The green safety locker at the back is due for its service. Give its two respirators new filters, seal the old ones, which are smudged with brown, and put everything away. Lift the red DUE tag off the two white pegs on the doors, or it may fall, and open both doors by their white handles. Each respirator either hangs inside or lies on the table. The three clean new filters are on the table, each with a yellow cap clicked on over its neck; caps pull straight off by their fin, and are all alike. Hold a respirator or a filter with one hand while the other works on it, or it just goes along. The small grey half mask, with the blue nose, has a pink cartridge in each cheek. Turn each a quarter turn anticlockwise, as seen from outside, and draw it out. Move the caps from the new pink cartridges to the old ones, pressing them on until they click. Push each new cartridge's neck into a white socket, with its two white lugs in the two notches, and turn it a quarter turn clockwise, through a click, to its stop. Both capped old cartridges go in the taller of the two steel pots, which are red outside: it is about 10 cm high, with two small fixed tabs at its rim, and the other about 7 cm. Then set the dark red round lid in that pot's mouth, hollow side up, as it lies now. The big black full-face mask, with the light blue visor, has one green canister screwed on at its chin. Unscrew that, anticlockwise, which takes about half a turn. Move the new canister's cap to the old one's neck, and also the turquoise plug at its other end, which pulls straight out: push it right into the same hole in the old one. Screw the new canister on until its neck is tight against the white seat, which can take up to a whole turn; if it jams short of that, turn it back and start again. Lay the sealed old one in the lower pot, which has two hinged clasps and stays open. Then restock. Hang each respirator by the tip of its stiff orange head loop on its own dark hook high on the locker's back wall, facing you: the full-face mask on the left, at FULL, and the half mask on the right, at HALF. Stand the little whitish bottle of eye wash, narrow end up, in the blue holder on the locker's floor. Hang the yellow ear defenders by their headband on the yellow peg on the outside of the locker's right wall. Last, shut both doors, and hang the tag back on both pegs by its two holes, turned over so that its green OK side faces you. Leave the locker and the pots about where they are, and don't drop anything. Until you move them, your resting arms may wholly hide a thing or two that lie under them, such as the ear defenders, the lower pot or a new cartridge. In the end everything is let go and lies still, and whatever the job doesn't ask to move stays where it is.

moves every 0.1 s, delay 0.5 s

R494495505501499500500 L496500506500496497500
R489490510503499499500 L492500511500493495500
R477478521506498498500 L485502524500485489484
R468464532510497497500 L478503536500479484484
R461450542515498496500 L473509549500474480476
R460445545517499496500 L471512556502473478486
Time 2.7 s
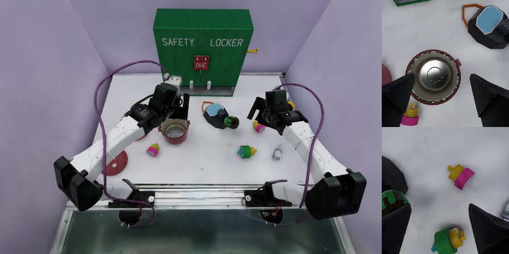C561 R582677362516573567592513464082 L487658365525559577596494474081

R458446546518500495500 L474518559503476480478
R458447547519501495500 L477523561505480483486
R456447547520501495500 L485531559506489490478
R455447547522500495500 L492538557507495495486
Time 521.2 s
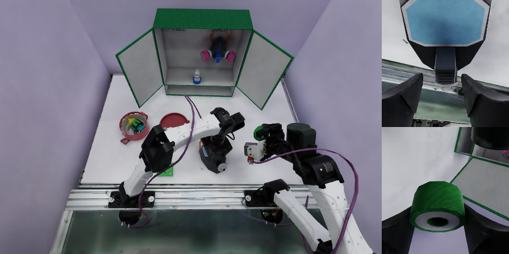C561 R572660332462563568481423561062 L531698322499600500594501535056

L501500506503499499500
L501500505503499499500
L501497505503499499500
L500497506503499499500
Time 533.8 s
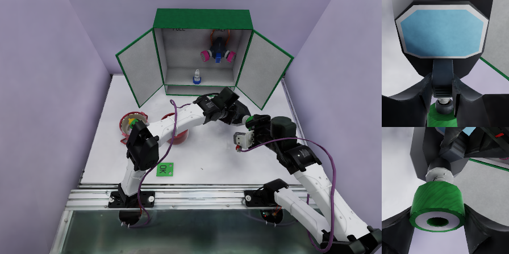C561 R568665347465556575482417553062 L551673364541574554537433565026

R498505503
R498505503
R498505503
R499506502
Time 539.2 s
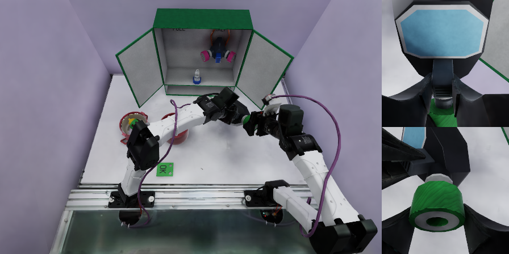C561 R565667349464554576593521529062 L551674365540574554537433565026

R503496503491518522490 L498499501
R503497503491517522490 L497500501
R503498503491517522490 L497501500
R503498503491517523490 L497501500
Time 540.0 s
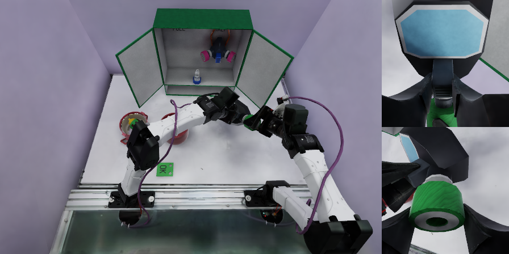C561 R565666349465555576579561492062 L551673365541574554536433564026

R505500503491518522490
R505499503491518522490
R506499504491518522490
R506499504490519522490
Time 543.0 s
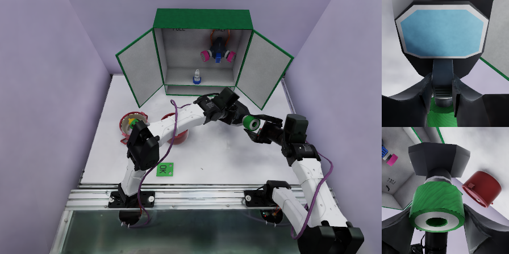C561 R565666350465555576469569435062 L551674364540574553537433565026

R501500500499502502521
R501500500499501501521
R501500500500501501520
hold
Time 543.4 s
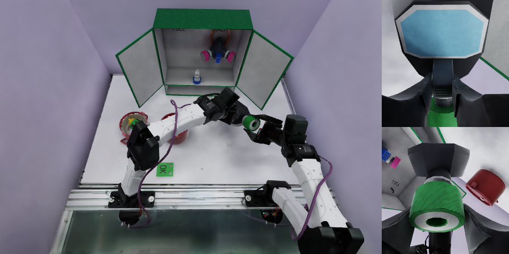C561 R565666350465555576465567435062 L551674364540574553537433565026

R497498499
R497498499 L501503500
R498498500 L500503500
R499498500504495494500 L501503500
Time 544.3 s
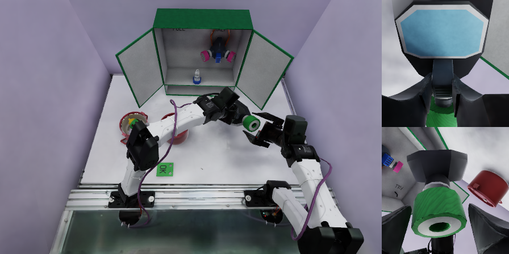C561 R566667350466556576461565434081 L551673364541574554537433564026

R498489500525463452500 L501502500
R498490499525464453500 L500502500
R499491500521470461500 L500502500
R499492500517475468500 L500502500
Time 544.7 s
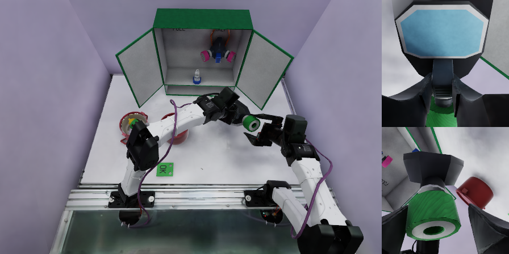C561 R566669350467557575482574435081 L551673364541574554537433564026

R501492502512484478500 L500502500
R501491502508490486500 L500502500
R500491503506494491500 L501502499
R500490503504497494500 L500502500
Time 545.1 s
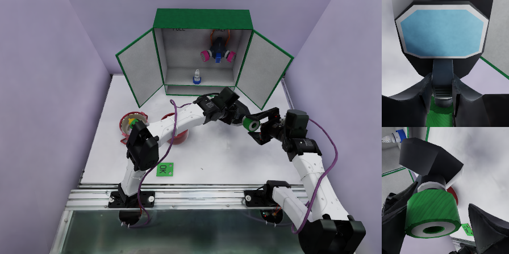C561 R565669350466556575532582453081 L551673364541574554537433564026

R500491503504498496500 L500502500
R500490503503498497500 L500502500
R500491503503498498500 L500502500
R499493502 L500502499
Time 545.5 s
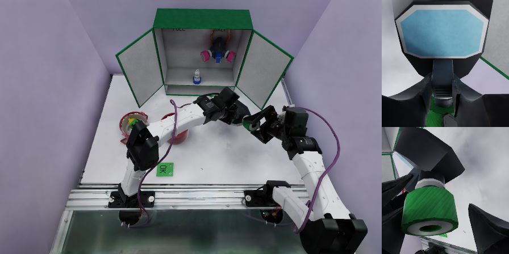C561 R565669349465556575554578467081 L551673364541574554537433564026

R499496501 L500502500
L500502499
R500499500500500500460 L500502500
R500499500500500500460 L500502500
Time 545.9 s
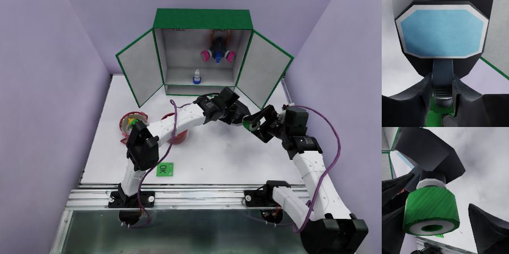C561 R565668350466556575557576470081 L551673364541574554537433564026

R500499500500501500460 L500502500
R500501500500501500460 L500502500
R500501500500501500460 L500502500
R500501499500501501460 L500502500
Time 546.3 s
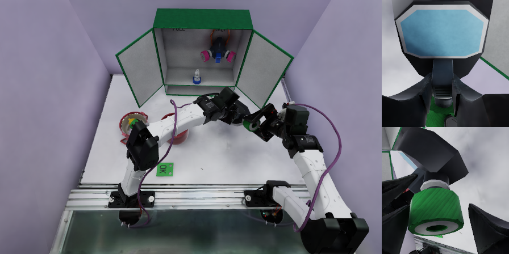C561 R565667350465556576558576471076 L551673364541574554537433564026

L500502500
hold
hold
L499502500
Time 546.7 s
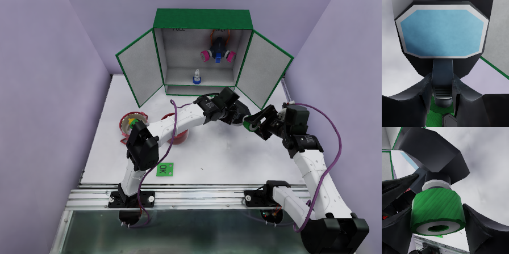C561 R565667350465555576558576471064 L551673364541574554537433564026

L499502500
L499502500
L499502500
L499502500
L499502500
L499502500
L499502501
L499502501
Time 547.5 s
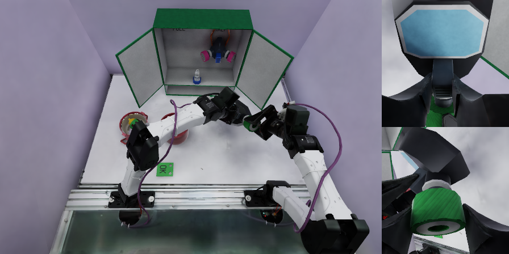C561 R565667350466555576558576471064 L552673364542574553537433564026

R501501501498502503490 L499502500
R501501501496505506490 L499502500
R501501501495507509490 L499502500
R500501501494508511490
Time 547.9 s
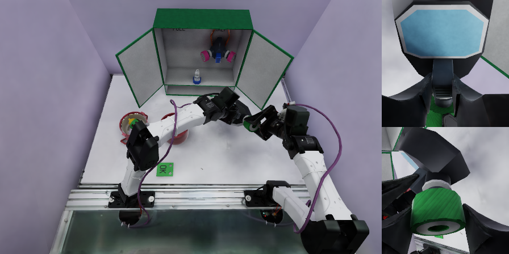C561 R565667350466555576558576471064 L552673364542574553537433564026

R501500501494508512490
R501499501494509513490
R502499501494509514490
R502499501494510514490
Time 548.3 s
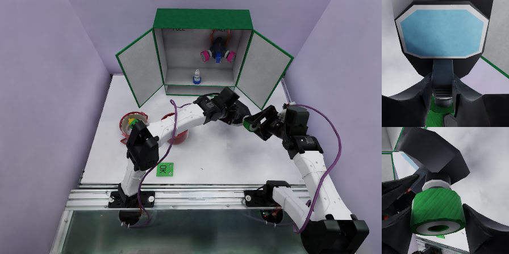C561 R565667350466555576557577470064 L551673364541574553537433564026

R502498501494510514490
R502498501494511514490
R502497501494511514490
R503497501494511514490
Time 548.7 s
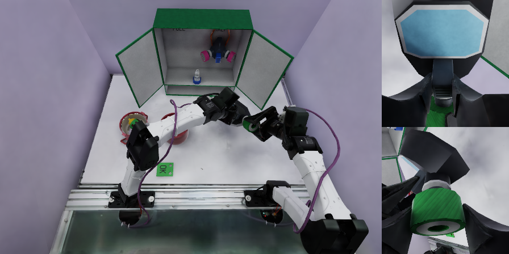C561 R565667350465556576546580462064 L551673364540574553538433564026

R503497501494511515490 L502498501
R503497501494511515490 L502499501
R503497502494511515490 L501498501
R502497502493511514490 L501498502
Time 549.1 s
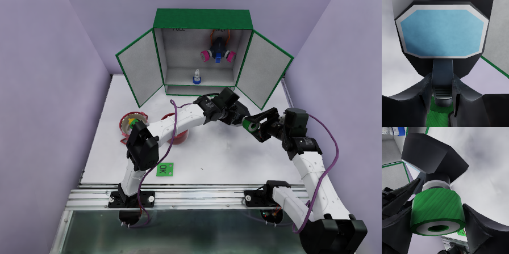C561 R565668350465556575535582455064 L551673364540574553538433564026

R502497502493511514490 L501498502
R503497502493511515490 L501498502
R503497501493512515490 L501498501
R503497501494512515490 L501499501
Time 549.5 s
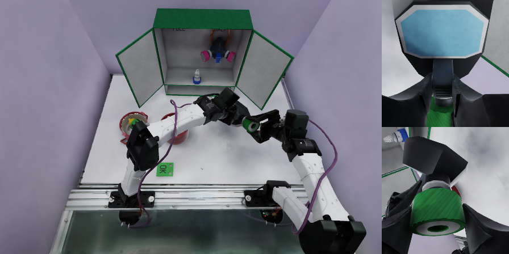C561 R565668350465556575522583448063 L551673363540574553539433564026

R502497501494511515490 L501499501
R502497501493511515490 L501499502
R502497501493511515490 L501498502
R501497501493511515490 L500498502
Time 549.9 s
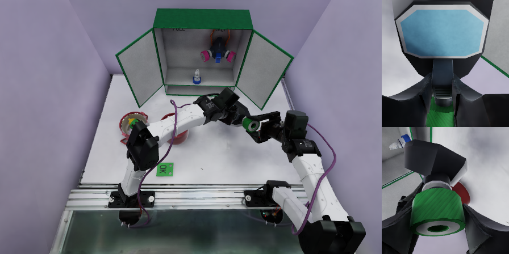C561 R565668350465556575509582443063 L551673363540574553538434564026

R501498500493511515490 L500499502
R501498501493511515490 L500499502
R500500500500500500490 L500499502
R500500500500500500490 L500499502
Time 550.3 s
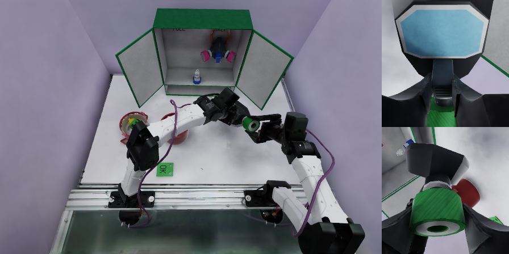C561 R565668350465556575495579439063 L551673363541575553538434564026

L500499502
L500499502
R500500500500499499520 L500499502
R500500500500499499520 L500499502
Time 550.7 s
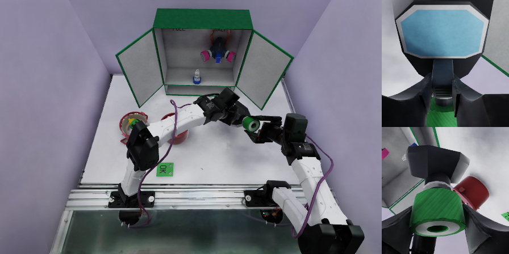C561 R565668350465556575484576436063 L551673363541575553538434564026

R500500500500499499519 L500499502
L498502498501503503490
R500501498 L498504496500504504490
R500501498 L498504497501504504490
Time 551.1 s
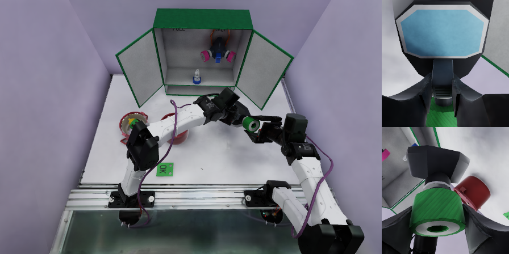C561 R565668350465556575482575436063 L551673363541575553538434564026

R500501498 L498504497501504504490
R500501498 L498504497500504504490
L498503497500503503490
L499503497499502503490
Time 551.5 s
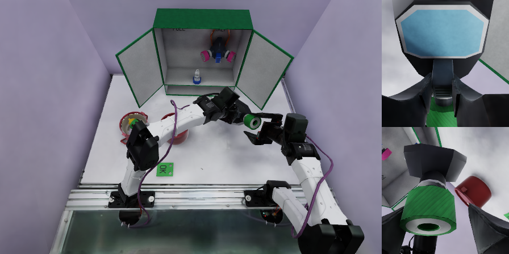C561 R565667350465555576482576437082 L552672365542573554533432566026

R499498500 L499502497
R499497501 L499502497
R499496501 L499500497
R499496501 L499499497
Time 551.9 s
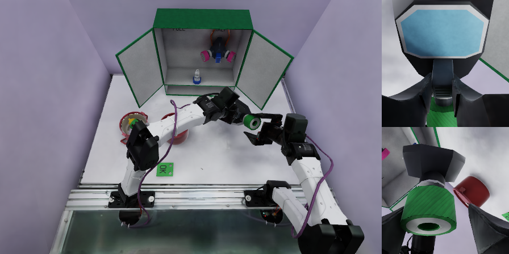C561 R565667350465556576484576437082 L552672365542573554534432565026

R500496501 L500499498
R500496501
R500497502
R500497502
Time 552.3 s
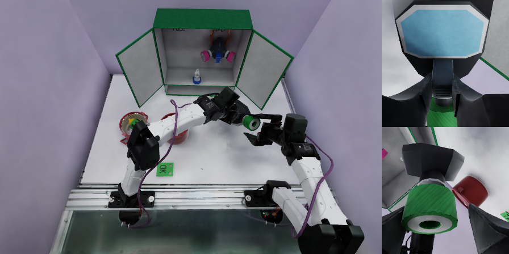C561 R565668349465557575484575436082 L551673364541574554537433564026

R500497502
R500496501
R500497501
R500498501
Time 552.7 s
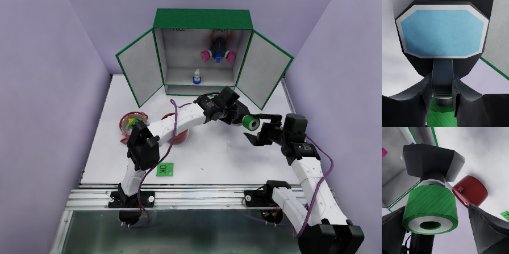C561 R565668349465556575484575436082 L551673364540575553537434565026

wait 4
R503497499
R505496496
R507491490
R509489483
R509488477498499499500 L500499501
R509489473497498498500 L500498501
R506495474495497498500 L495493506504500503490
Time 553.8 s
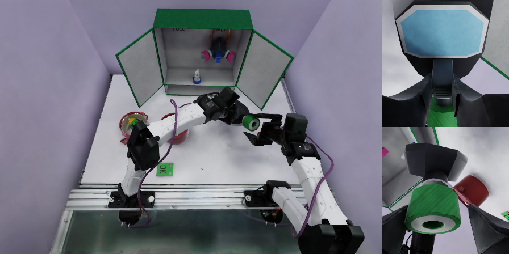C561 R565667349465556575484576437082 L551673364540575553538434565026

R504497477495496499500 L491489511507501506490
R500504482494496500500 L482482521512501512490
R498508486494496500500 L473477530516501518490
R496508489495496500500 L465475536520500522490
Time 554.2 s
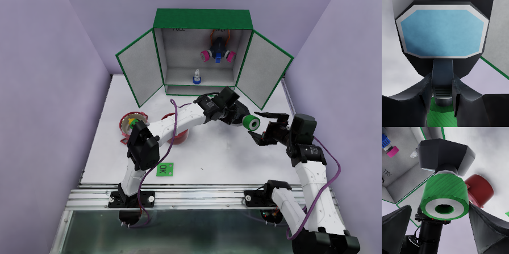C561 R568661347467553578482578440082 L551673364541575553537434565026

R497506491496497500500 L458477538522500526490
R498505493497497500500 L454482535522500528490
R499505494497498500500 L453485533522500530490
R499505496 L453485531522500529490
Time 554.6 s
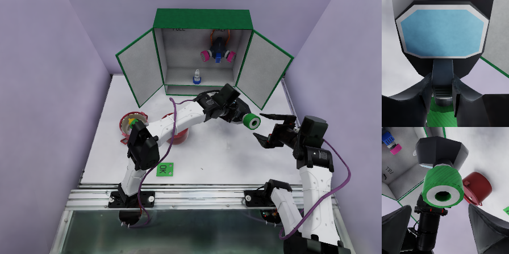C561 R571657342468553578483578440082 L551669366540573556541431560026

R499503497 L452481531523500529490
R499502499 L450477530525500527490
L448472530527500526490
L445466527529500524490
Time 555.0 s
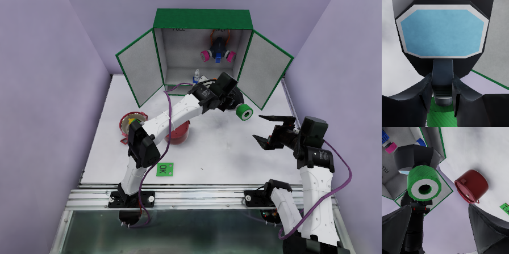C561 R570658341466555576484577438082 L542660377529566569555429545026

L445457527531500522490
L446454527532500520490
L446455526533500520490
L446460524533499520490
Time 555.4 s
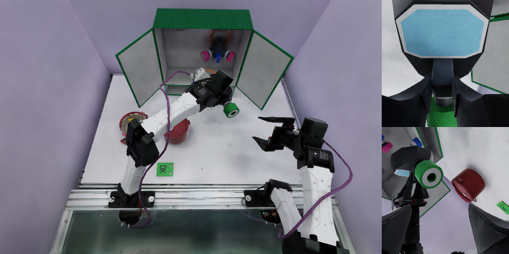C561 R570659340465557575485575436082 L532662384516561578575441531026

L446465522532499521490
L445467519532499521490
L445467517533500520490
L445467514533500519490
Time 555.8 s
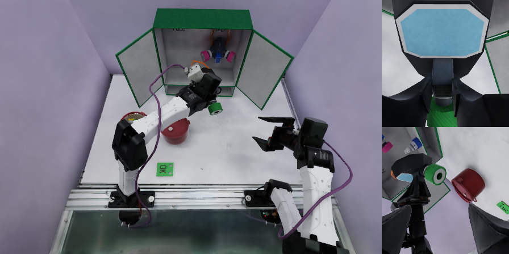C561 R570659340465557575485575436082 L518660390509547588588455515026

L447465513533501518490
L457463514531502514490
L466463515528503511490
L479461513523503505490
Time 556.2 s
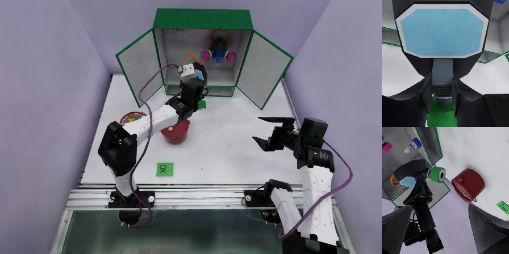C561 R570659340465557575485575436082 L504661396505530595597475502026

L490464512518503502490
L498473506513503500490
L502482502509502500490
L502487501507502499490
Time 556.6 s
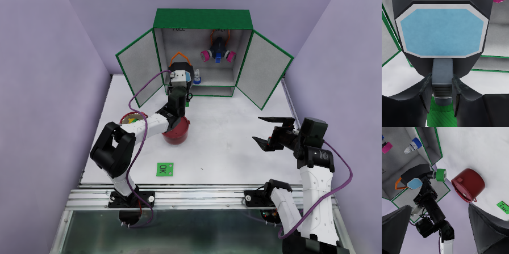C561 R570659340465557575485575436082 L488663401502512599600496498026

L501489501506501499490
L501489501506501499490
L501490501506501499490
L501490501506501499490
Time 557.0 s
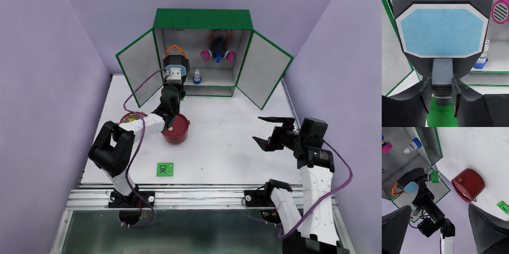C561 R570659340465557575485575436082 L484657404503500600600500497026

L500492500505501498490
L499496500503500499490
L499500499
L499504499
